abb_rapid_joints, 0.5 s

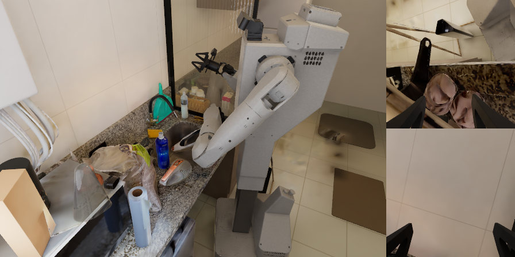R joints 28 6 -21 152 3 -12 15, 375 -319 769, 94 -8 33, -16 -96 22, 89. L joints 42 16 -96 -106 -35 -33 64, 144 -204 335, -48 -28 -83, 43 76 -49, 50. Camera 261 1120 1244, 7 -82 -56, -100 -9 0
T_ROB_R: MoveAbsJ [28.2,5.9,-20.8,152.2,3.2,-11.6,14.5], vmax, fine, tool0;
T_ROB_R: g_MoveTo 88.7;
T_ROB_L: MoveAbsJ [42.1,16.0,-95.5,-105.7,-35.2,-32.9,64.2], vmax, fine, tool0;
T_ROB_L: g_MoveTo 49.6;

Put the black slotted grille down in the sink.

T_ROB_R: g_MoveTo 89.6;
T_ROB_L: MoveAbsJ [34.0,11.5,-99.5,-102.2,-53.6,-39.0,56.6], vmax, fine, tool0;
T_ROB_L: g_MoveTo 48.7;
